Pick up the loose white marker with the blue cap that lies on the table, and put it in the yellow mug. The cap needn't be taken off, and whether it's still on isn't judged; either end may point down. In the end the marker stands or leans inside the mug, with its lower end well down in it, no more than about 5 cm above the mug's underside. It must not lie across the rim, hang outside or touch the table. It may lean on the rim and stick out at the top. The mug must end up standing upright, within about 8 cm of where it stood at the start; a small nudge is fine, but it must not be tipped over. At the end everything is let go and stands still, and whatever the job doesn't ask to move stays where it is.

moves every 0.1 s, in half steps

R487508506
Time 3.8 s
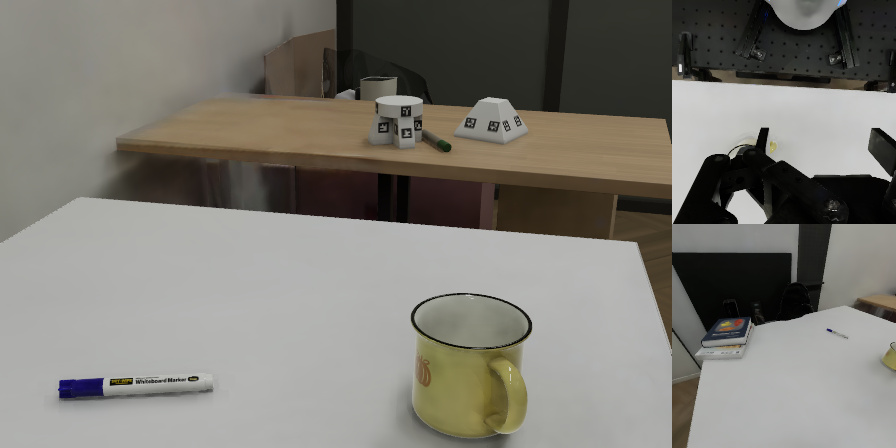C521 R550516360524597494481498402088e647424334

R473516511500498500500
R449528520501496502500
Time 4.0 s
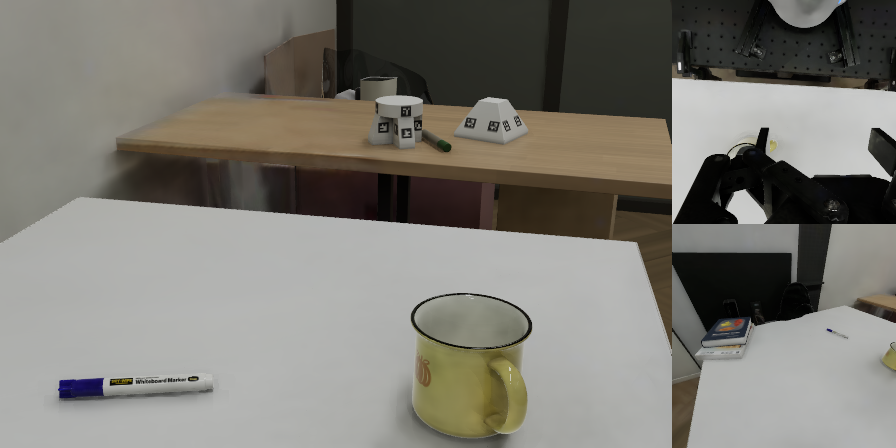C521 R549517361524597494481498402088e646423334

R430538528500494500500
R416544533500492500500
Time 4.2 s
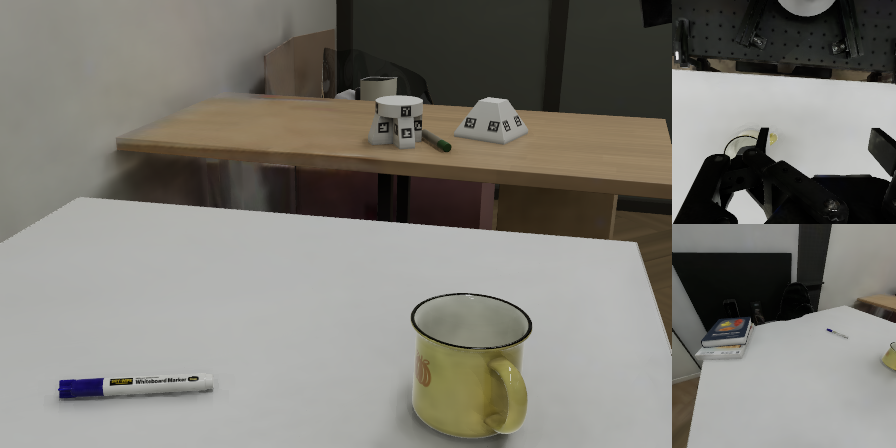C521 R544520362522597494482498402088e641421335

R410546538500492500500
R406548542500492497500
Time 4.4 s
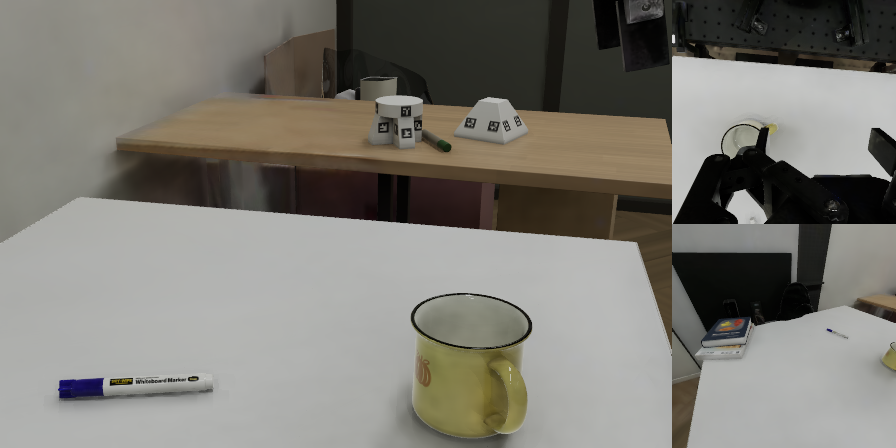C521 R538524364522597494484498401088e634418338

R407548543500490497500
R424536540500492497500
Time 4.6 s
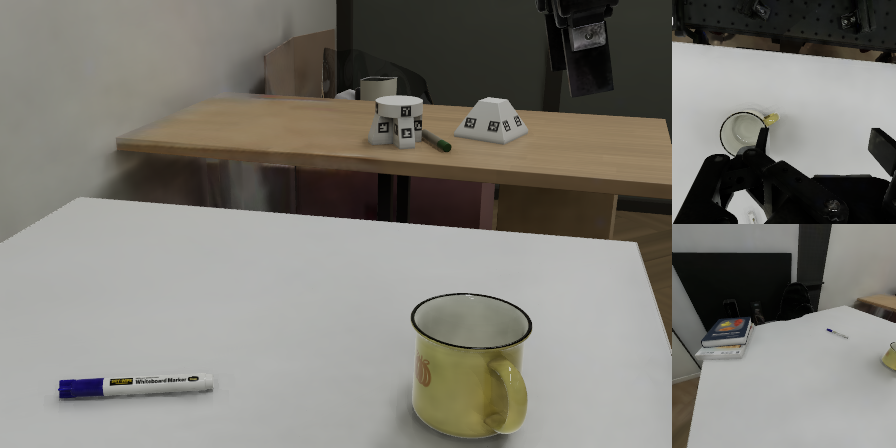C521 R532527366522597494485498401088e626416340

R424536540502492499500
R420536541502492499500
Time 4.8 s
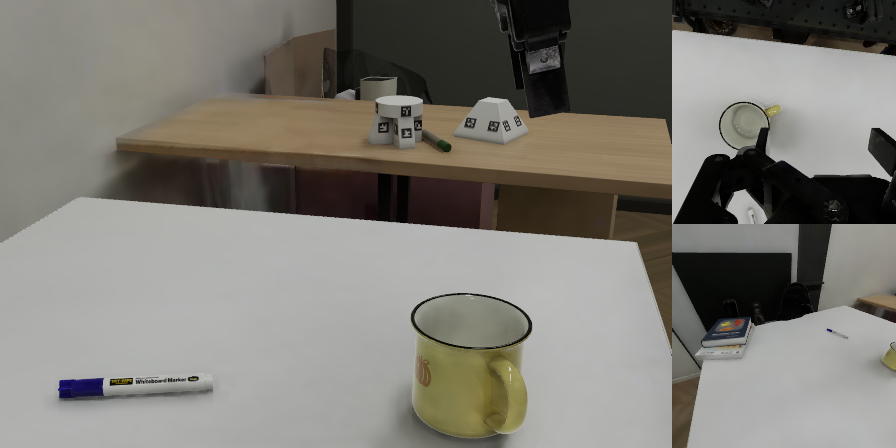C521 R528530367522597494487497401088e619415342

R414540543503492500500
R427534537503492500500
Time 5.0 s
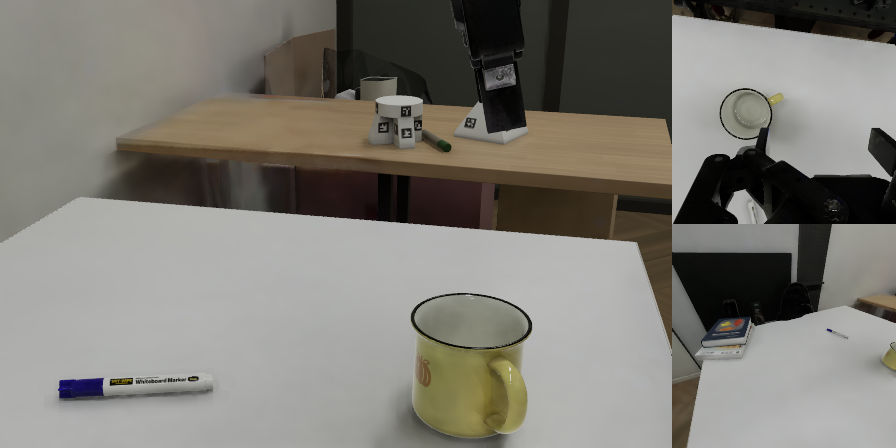C521 R522533369522597495488498401088e612414344

R426538538502492499500
R423540541502492499500
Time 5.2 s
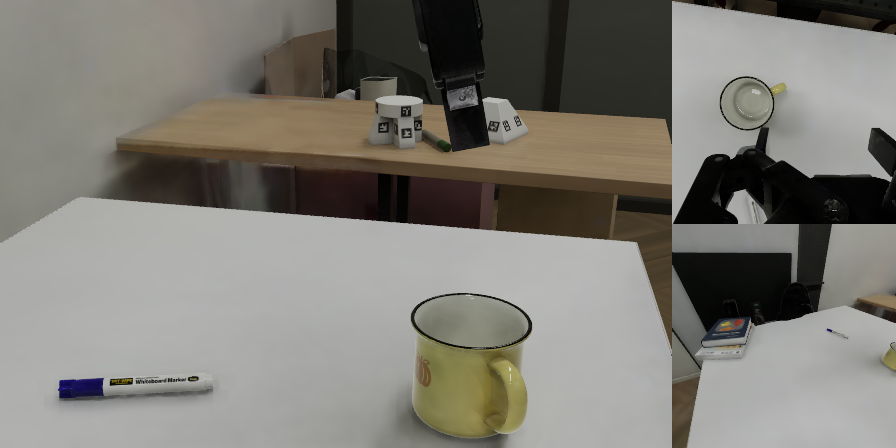C521 R518536371522597495489498401088e606415345

R414544546503490500500
R427536540503492500500
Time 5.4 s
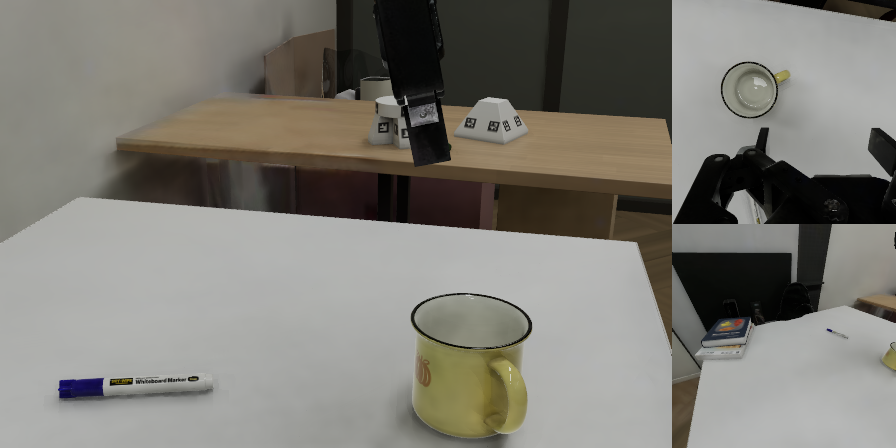C521 R512539373522598496491498400088e600415347

R424540540503492500500
R420542541503492500500
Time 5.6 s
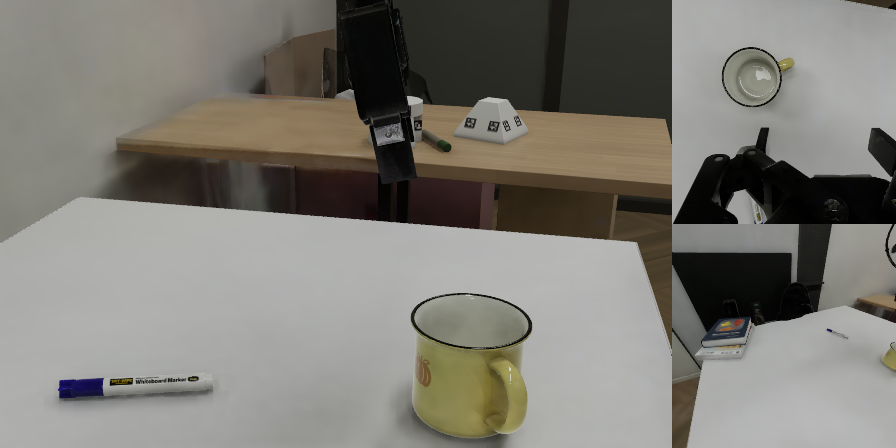C521 R508542375522598496492498400088e594416349

R414544543501490502500
R427538540501492502500
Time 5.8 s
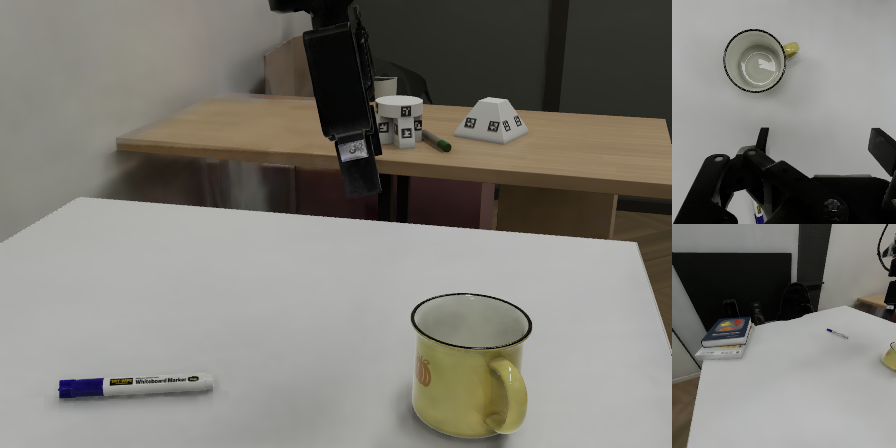C521 R502545377521598496494498400088e588418350

R426540541503492500500
R421542542503492500500
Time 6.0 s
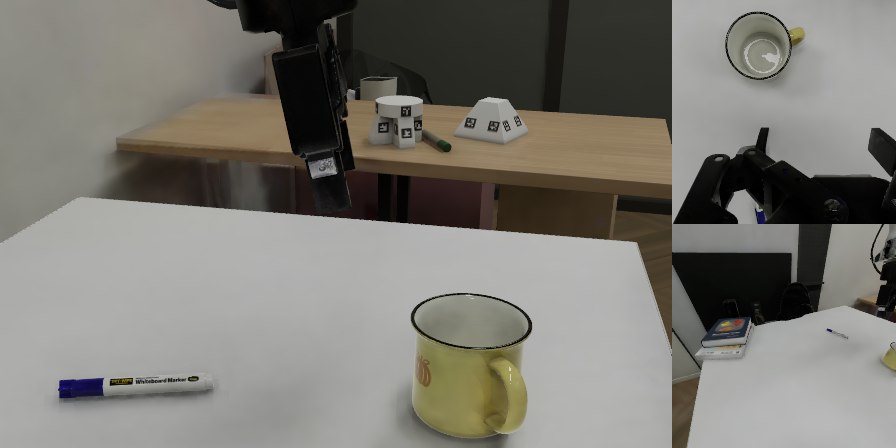C521 R498548379521598497495498400088e583420352

R412546544503492500500
R427538540503492500500
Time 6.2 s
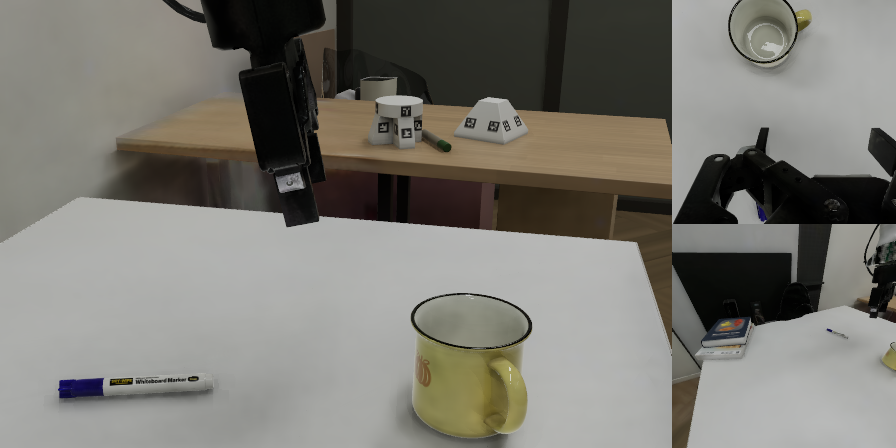C521 R493551380521598497496498400088e577422354

R424542543503492500500
R422544544502492503500
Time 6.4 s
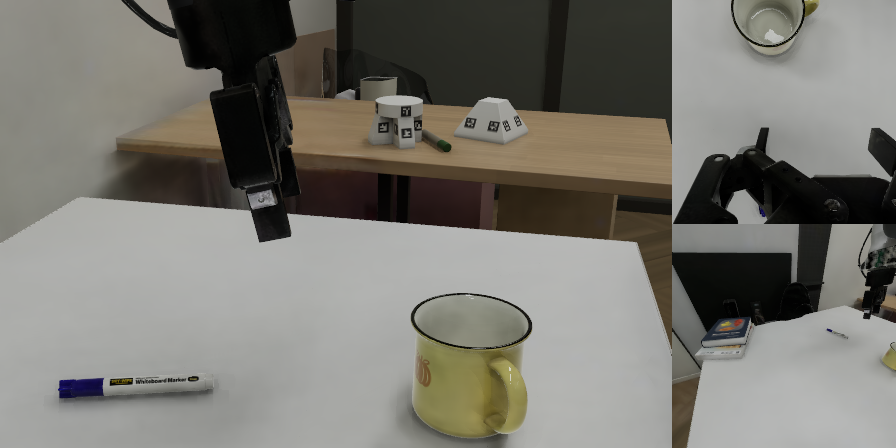C521 R488554382521598497497498400088e572425355

R414548546502490503500
R428540542501492502500
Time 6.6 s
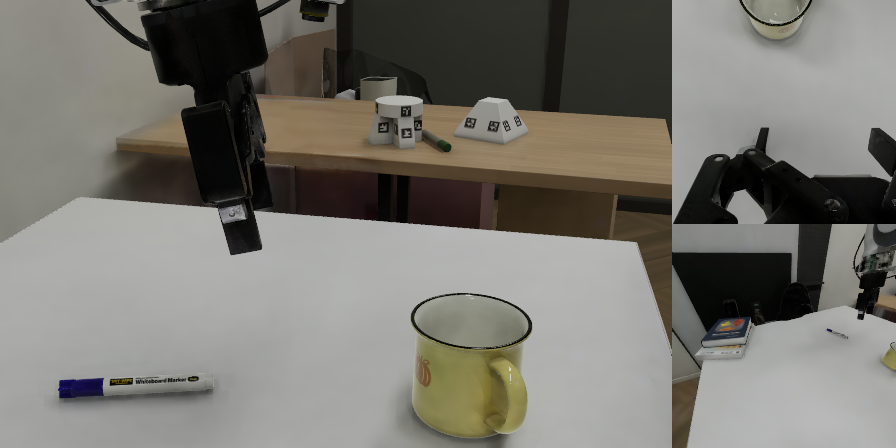C521 R483557384520598498499498400088e568428356

R426544541503492500500
R422546544503492500500
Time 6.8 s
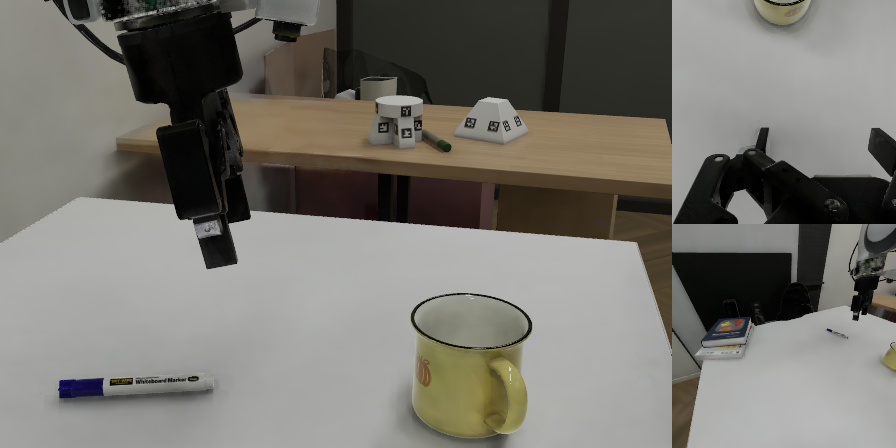C521 R478560386520598498500498400088e563431358

R414548546504490502500
R427542540503492500500
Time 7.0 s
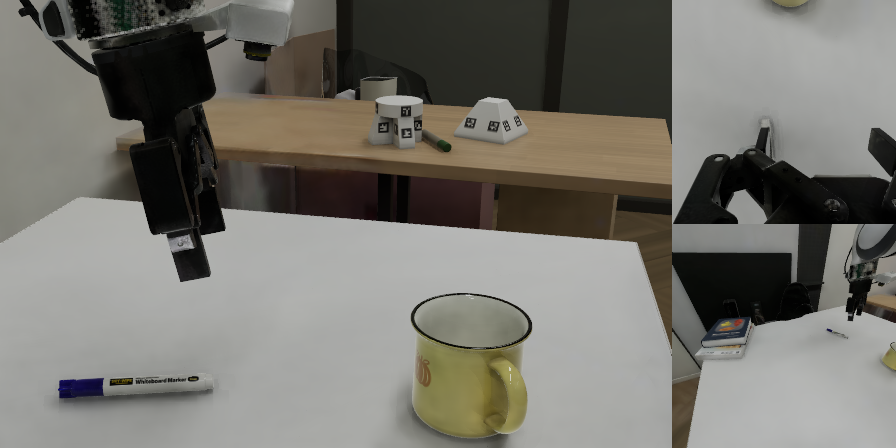C521 R474562387520598498502498400088e560434359

R426544541503492500500
R424546543501492502500
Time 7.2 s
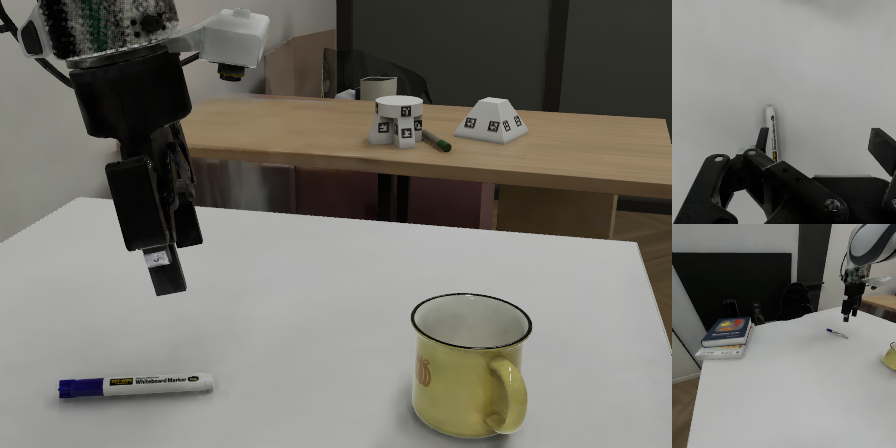C521 R468567389519598499503498400088e554439360

R416550546501492502500
R430542540503492500500
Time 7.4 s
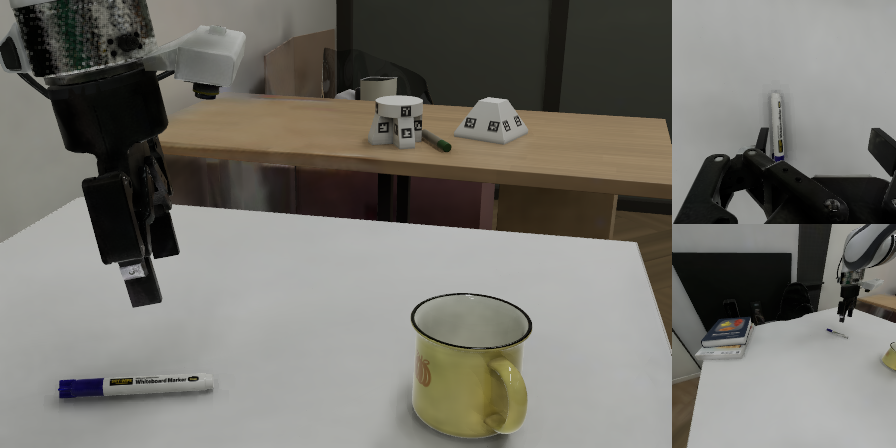C521 R463570392518598500505499400088e551444362

R430546540502492499500
R430546538502492499500
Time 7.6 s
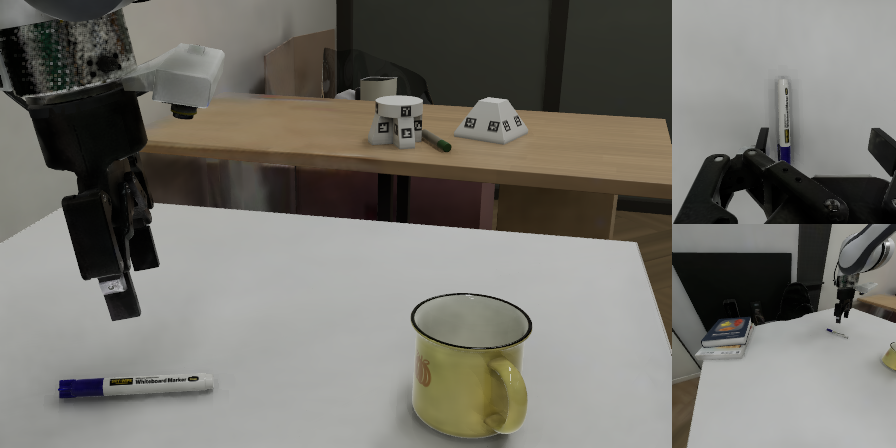C521 R458574393517599500506499400088e547449363

R430546538502492499500
R438540534502492499500
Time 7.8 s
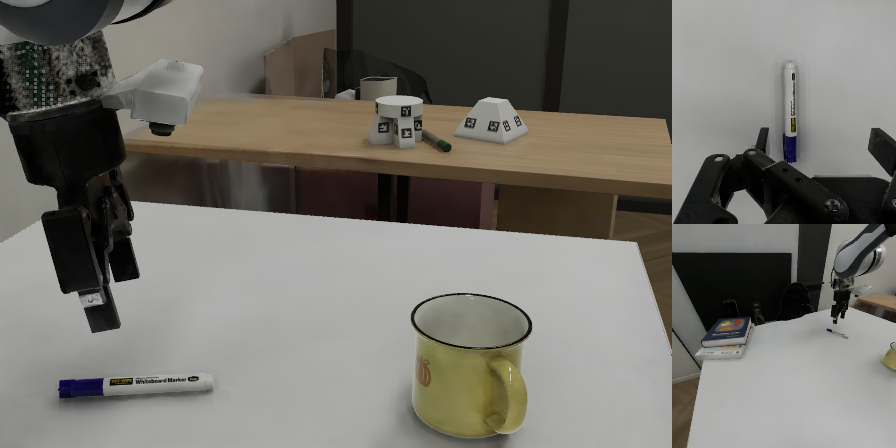C521 R454577395517599500507499400088e544454364

R446536532500494497500
R454530529500494497500
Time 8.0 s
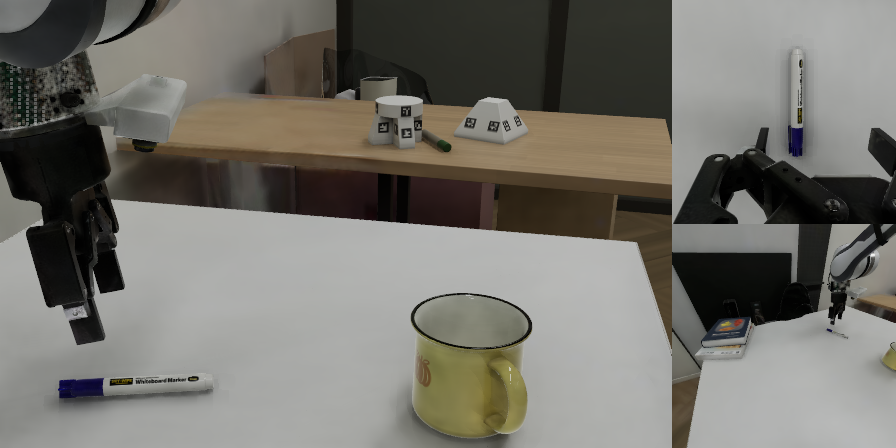C521 R450580397517599501508499400088e541458365

R460524527
R467520523
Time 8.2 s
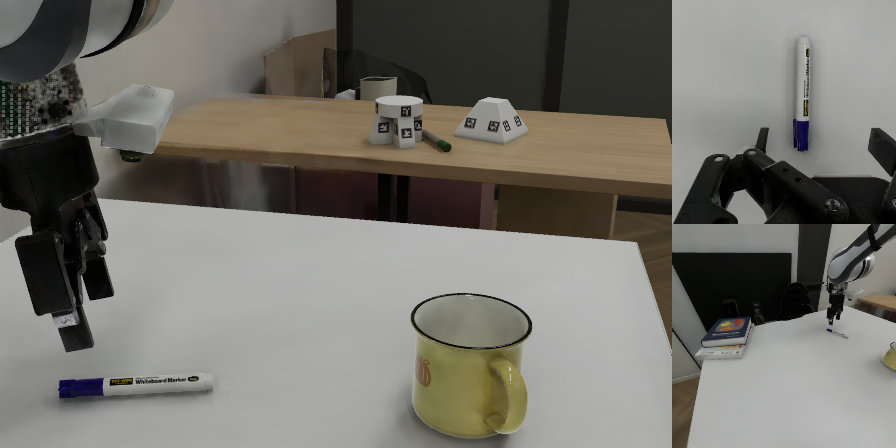C521 R448582398517599501509499400088e540462365

R472516520
R477512519
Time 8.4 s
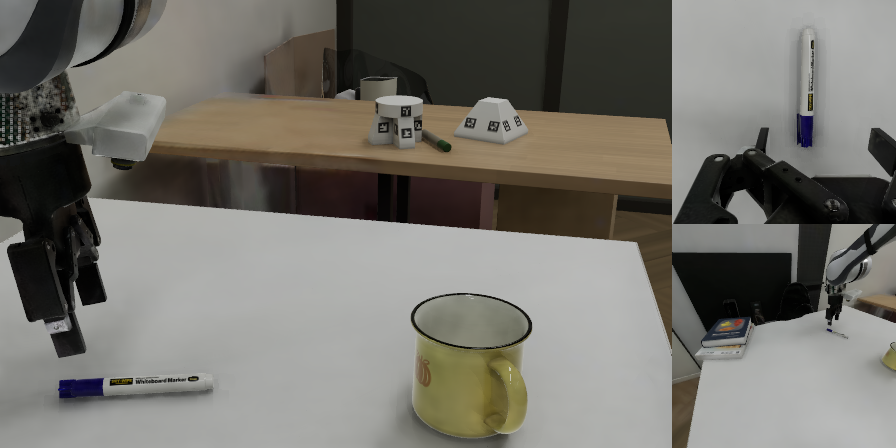C521 R446584398517599501509499400088e538465366

R484506515
R487506516
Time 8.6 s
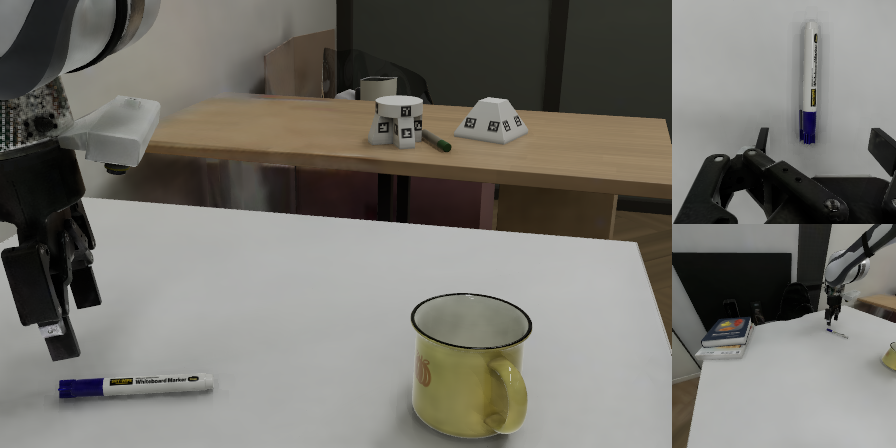C521 R445585399517599501509499400088e538467366

R487506516
R487508516
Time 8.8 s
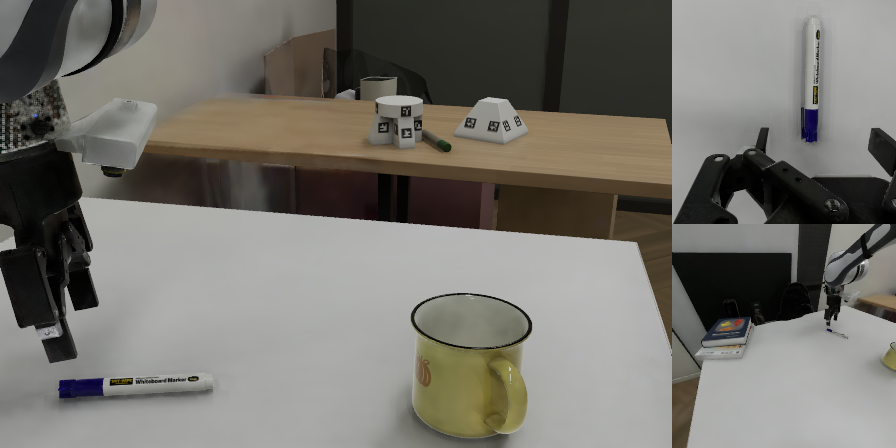C521 R444585399517599501509499400088e537468366

R488506514
R492504512
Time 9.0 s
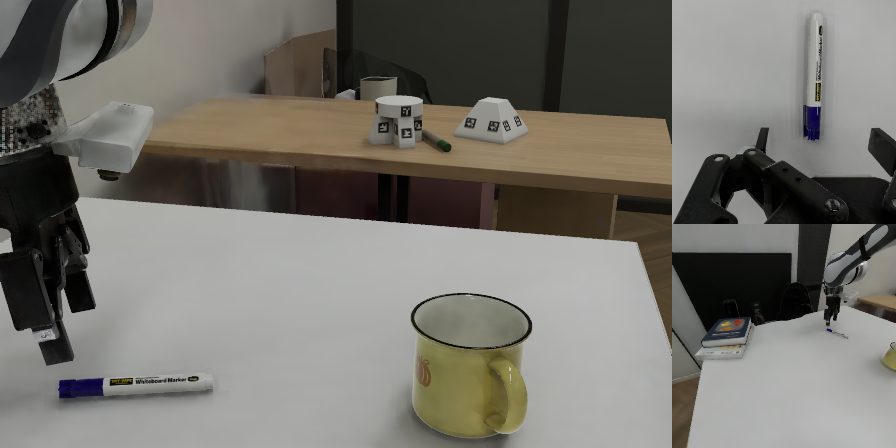C521 R443586400517599501509499400088e537470366

R496500511
R497498510
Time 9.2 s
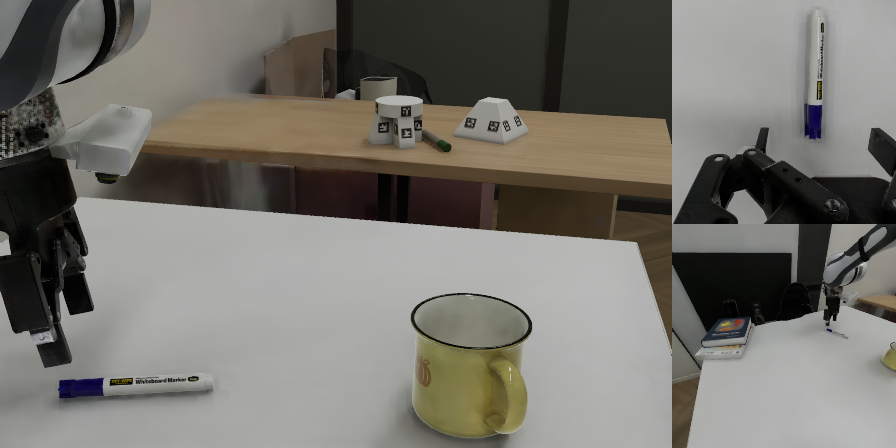C521 R443587400517599501509499400088e536471367

R499496508
R499496508
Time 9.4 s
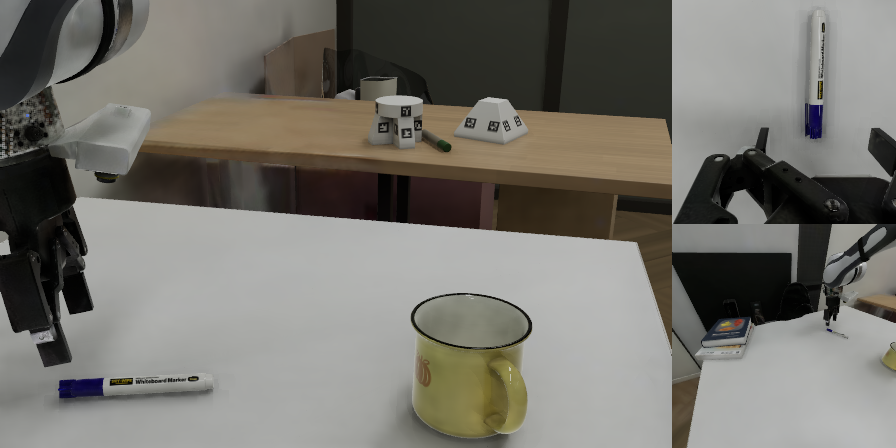C521 R443586400517598501510499400088e536471367

R501496507
R501498504
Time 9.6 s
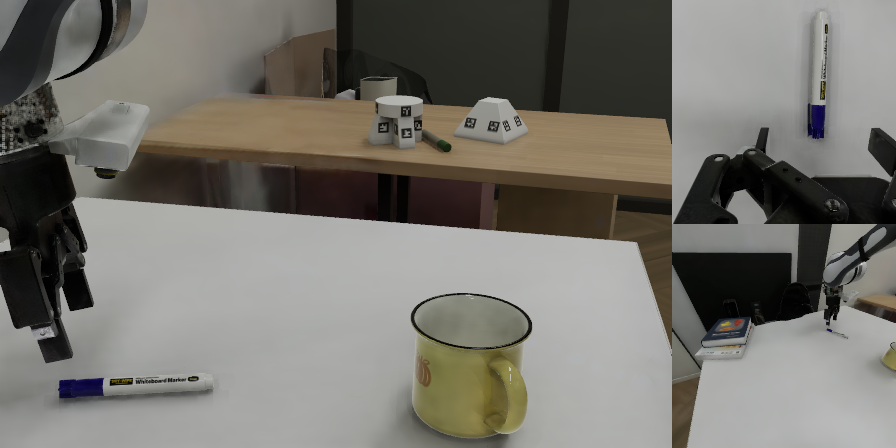C521 R443586401518598501510499401088e536471367

hold
hold
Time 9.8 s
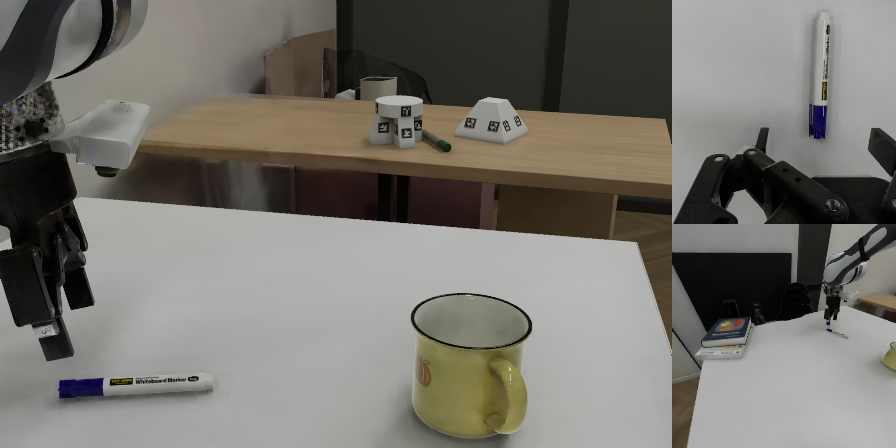C521 R443586401518598501510499401088e536472367

hold
hold
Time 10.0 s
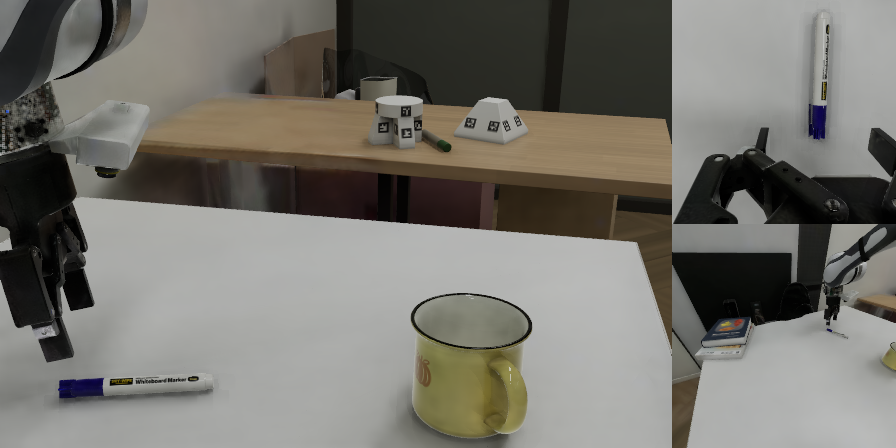C521 R443586401518598501510499401088e536472367

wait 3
R505512496
R510526490
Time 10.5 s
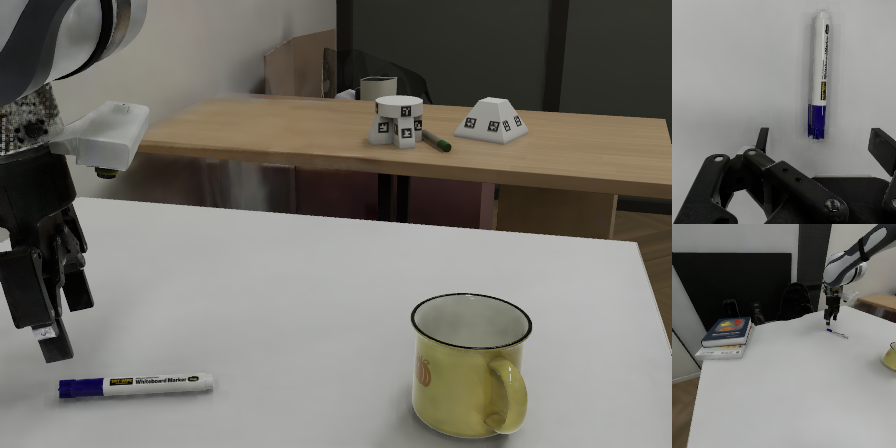C521 R443587401518598501510499401088e536472367

R513542487
R513554487
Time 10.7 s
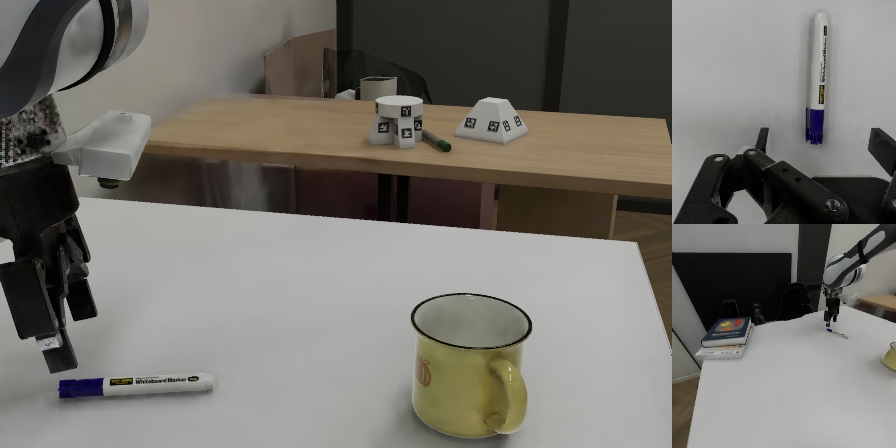C521 R444589400519598500511498401088e536473367

R508552491
R503546495
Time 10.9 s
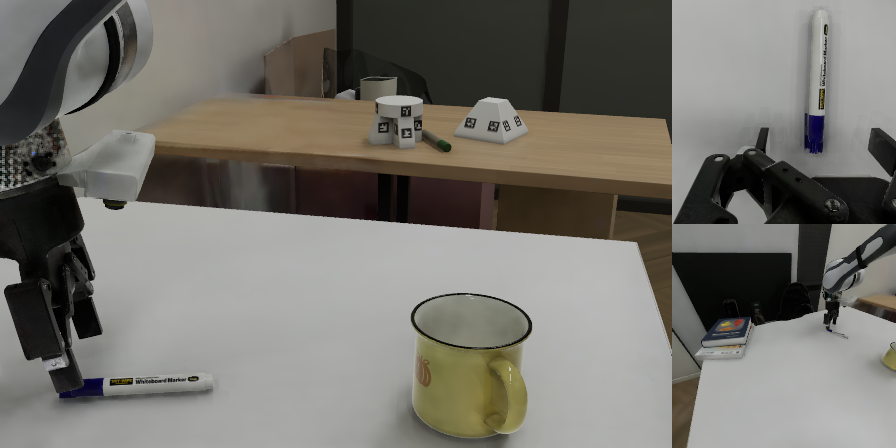C521 R445593399519598500511498401088e536475368

R500532497
R499522498
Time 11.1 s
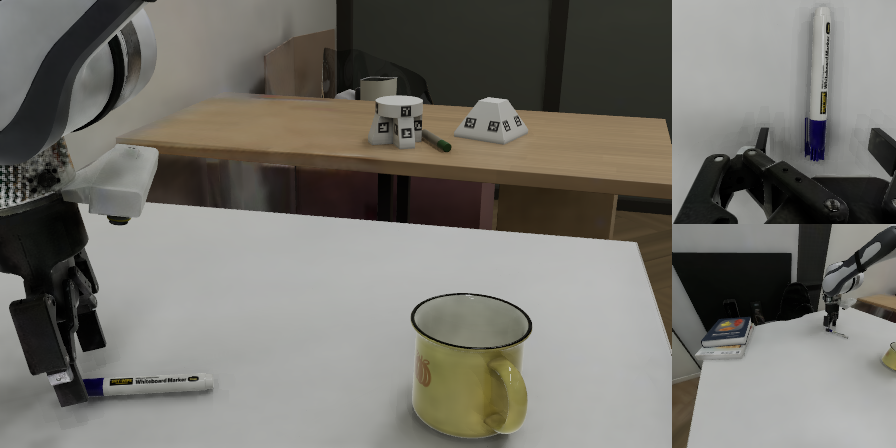C521 R445596399520598500511498401088e535476368

R496512498504502505500
R494508499504502505500
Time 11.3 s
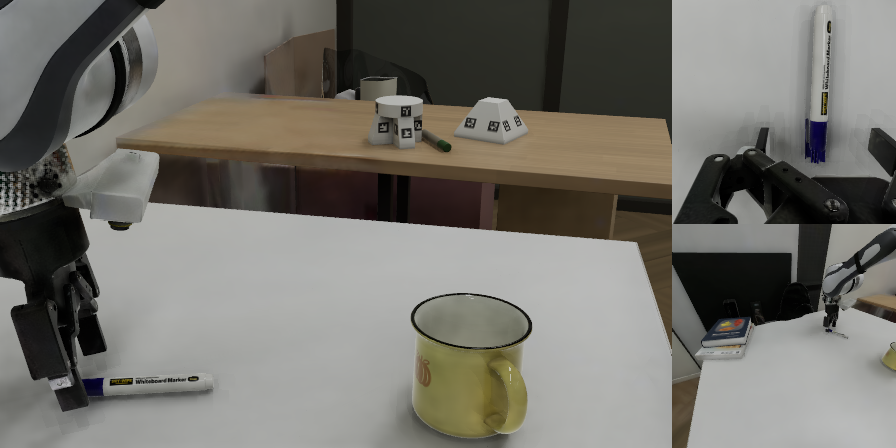C521 R445596399519598500511498401088e535476368

R496504498504502505460
R496504498502502503460
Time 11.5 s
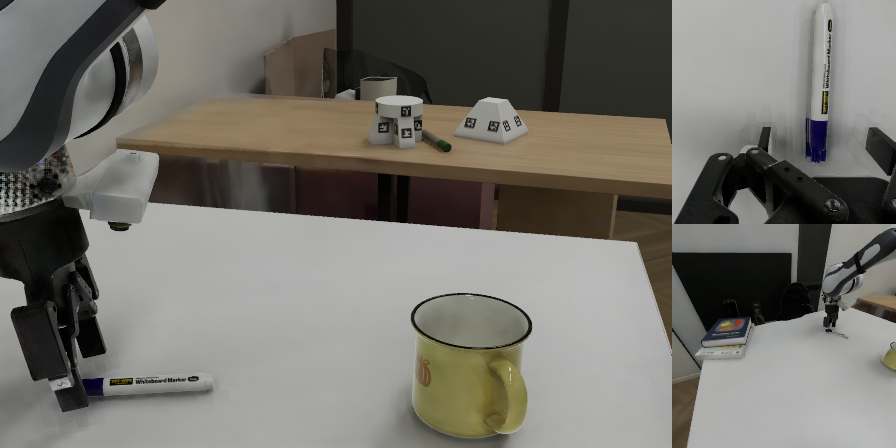C521 R445596399519598500511498401080e535476368

R497504500502502503460
R497504500502502503460
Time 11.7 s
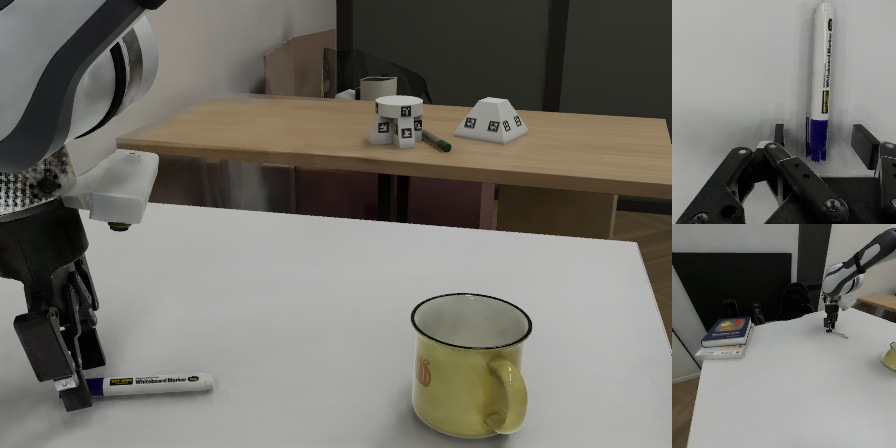C521 R445597399519598500511498401059e535476368

R499504498502502503460
R502502499503502500460
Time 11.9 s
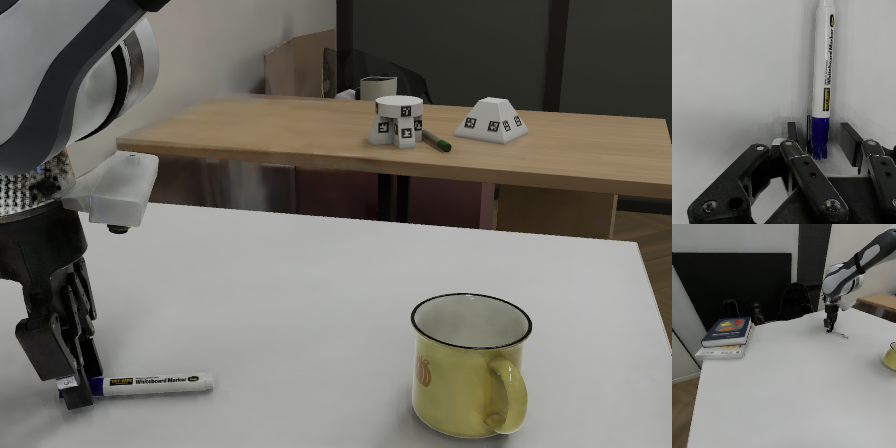C521 R444597399518598501511499401038e535476368

R503500498503502500460
R505500496502502499466
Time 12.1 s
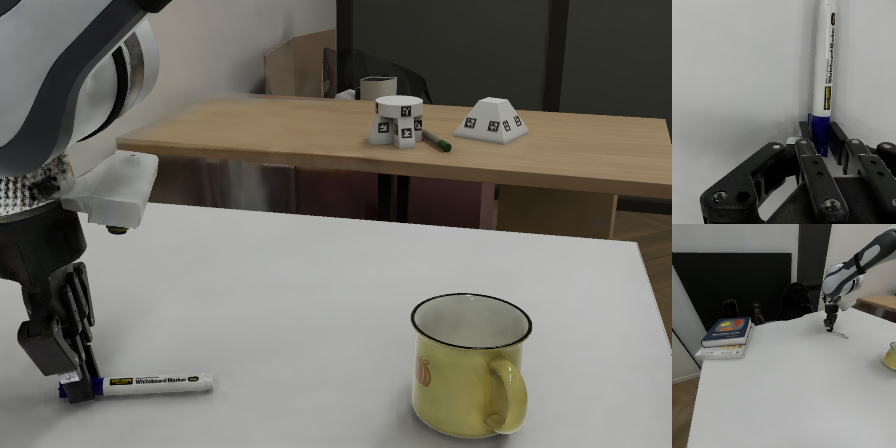C521 R444597399517598501510499401019e535476368

R506502495500502500477
R508502497500500500484
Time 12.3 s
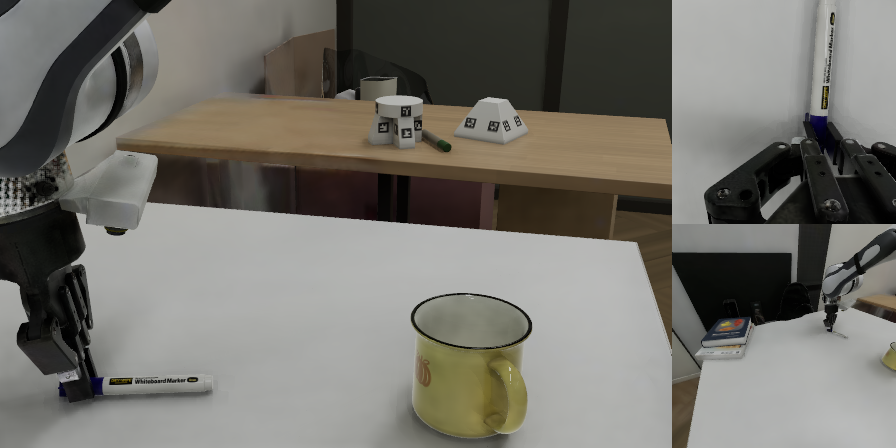C521 R444597399517599501510500400016e535476367

R506502498500500500484
R507502499499500498484
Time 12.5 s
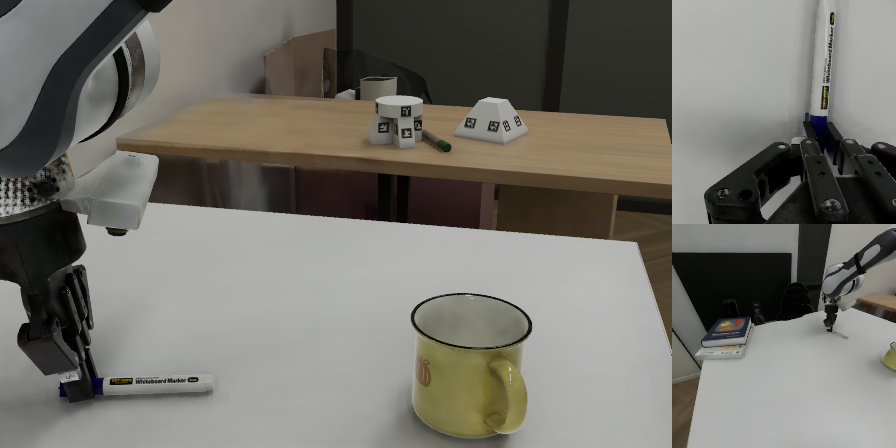C521 R444597399517599502510500401016e535476367

R507502499
R504502499
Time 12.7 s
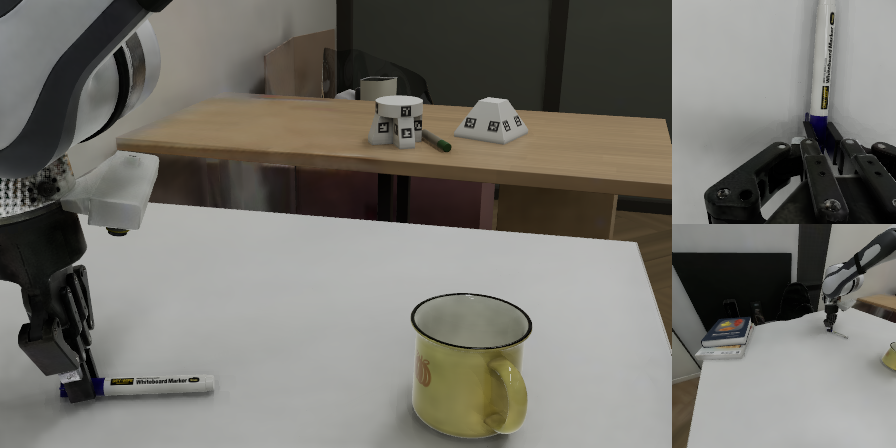C521 R444597399517599502510500401016e535475367

R504502499
R503502500
R504490499
R506478501
R512448498495494507490
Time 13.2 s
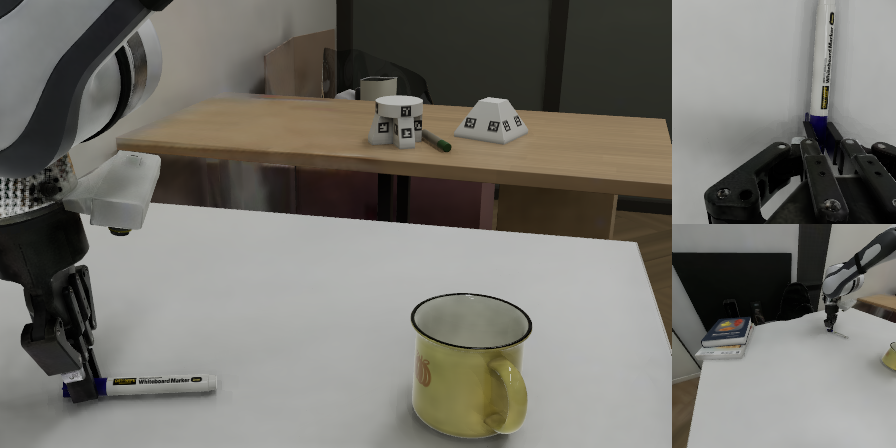C521 R445597399518598502510500401016e535474367

R518418496491486517490
R535384493484478528490
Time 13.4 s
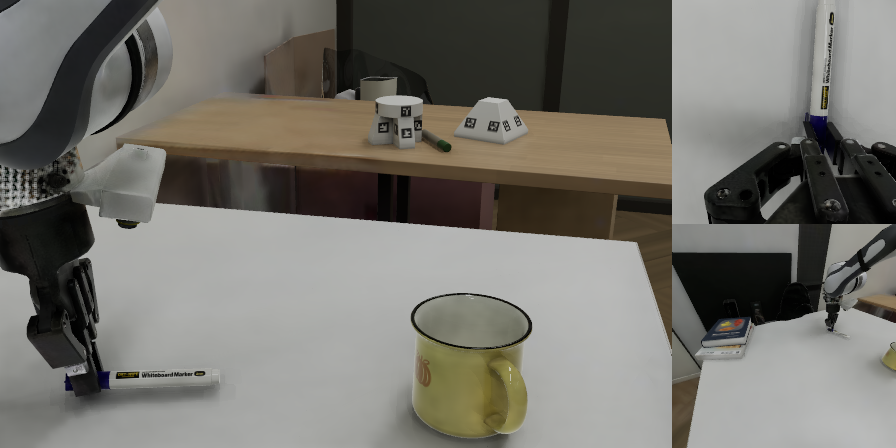C521 R445594399514599501513500401016e537469367

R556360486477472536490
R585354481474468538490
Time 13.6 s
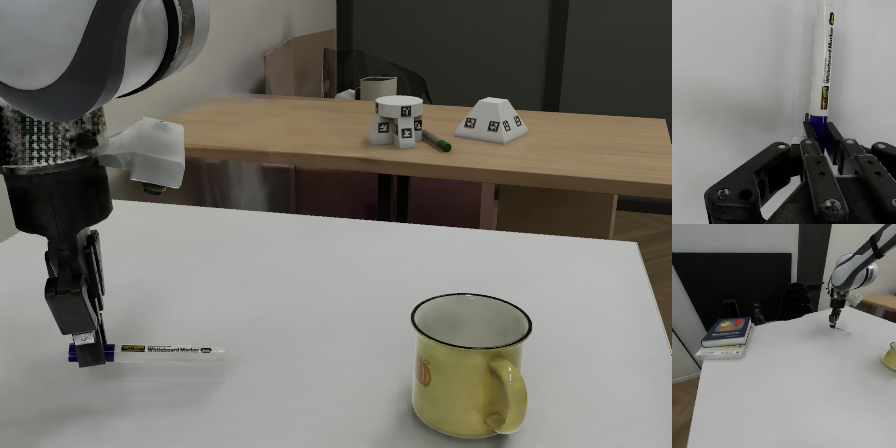C521 R448586399506600497519496402015e543459369

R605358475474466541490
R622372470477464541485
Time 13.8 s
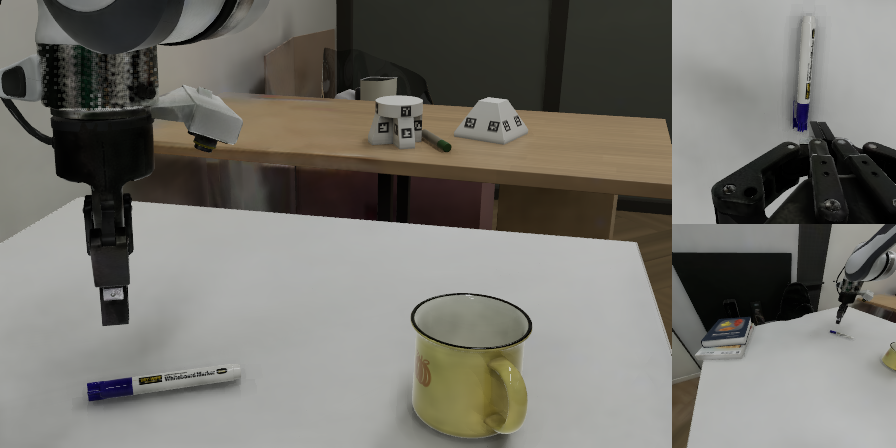C521 R454577398496599490527491404002e551448372

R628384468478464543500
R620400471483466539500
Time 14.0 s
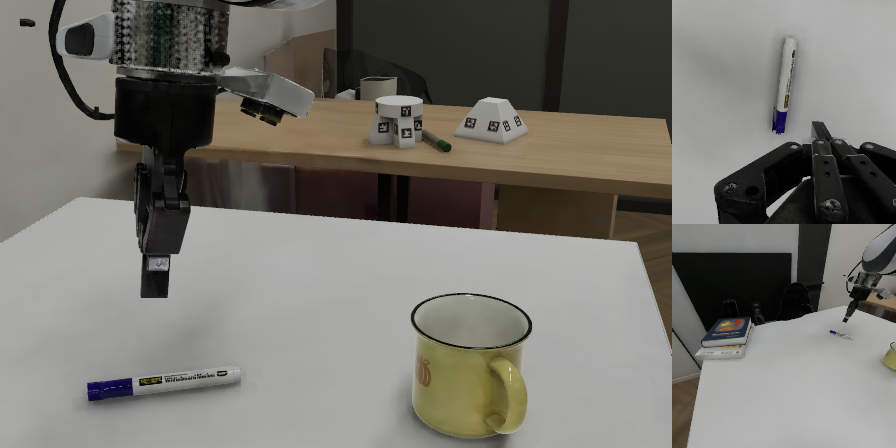C521 R464571395488598482536488407000e561438373

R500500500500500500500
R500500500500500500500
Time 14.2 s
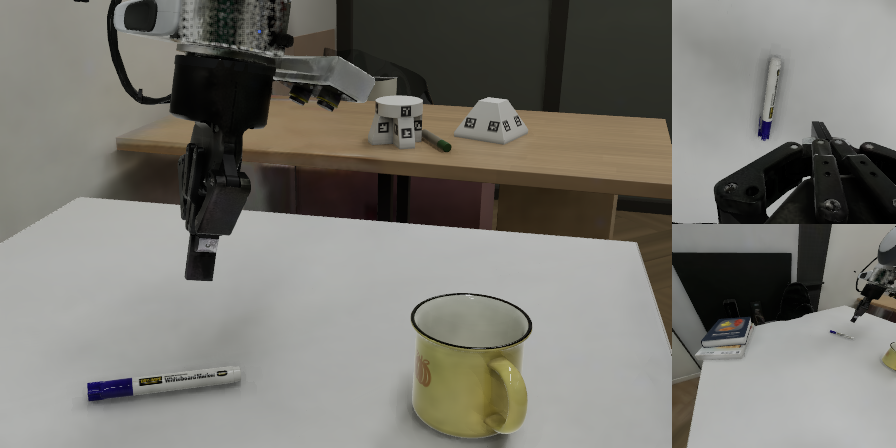C521 R471568395486597480538487408000e567433373

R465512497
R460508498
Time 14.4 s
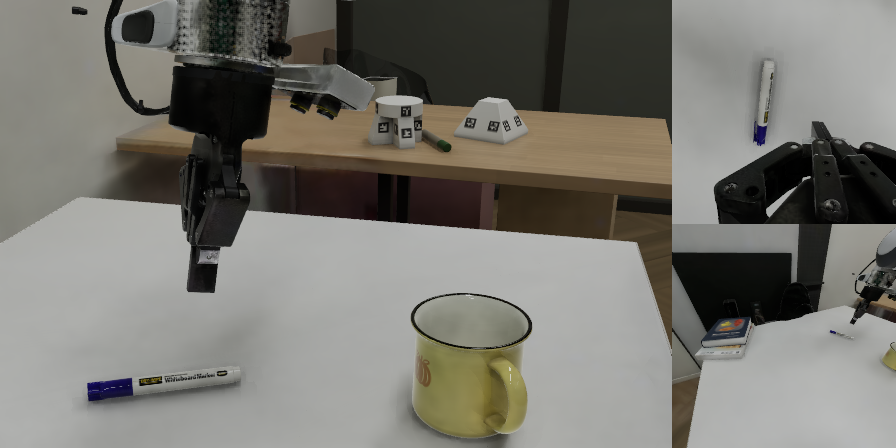C521 R471570392488597479537485408000e566434373

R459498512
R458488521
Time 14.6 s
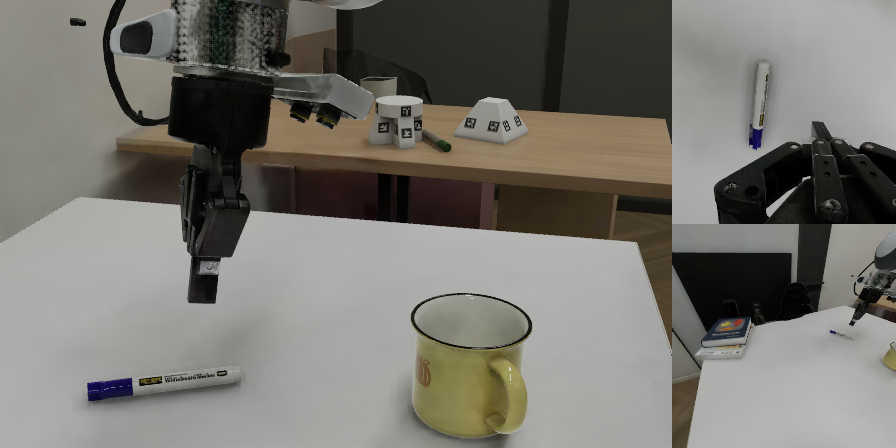C521 R472571392488597479537485408000e565434373

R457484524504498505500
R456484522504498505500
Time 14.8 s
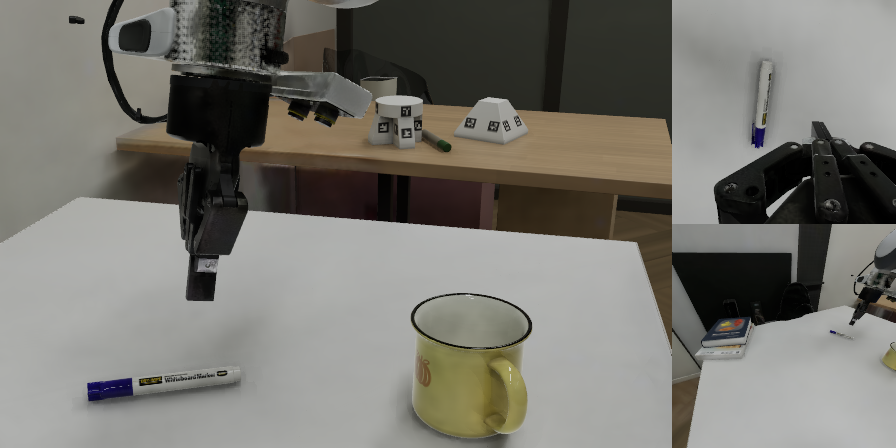C521 R471571393488597480537486408000e565435373

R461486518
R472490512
